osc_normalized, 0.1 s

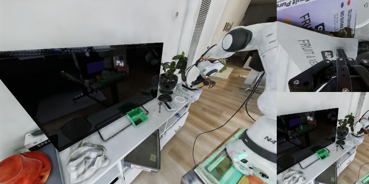R 592 -410 173, 45 8 -89, 9 99 13, 0. Camera 49 577 684, 74 -40 -54, -47 -88 2

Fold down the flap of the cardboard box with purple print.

[-0.001, 0.004, -0.019, 0.000, 0.000, 0.000, 0.99]
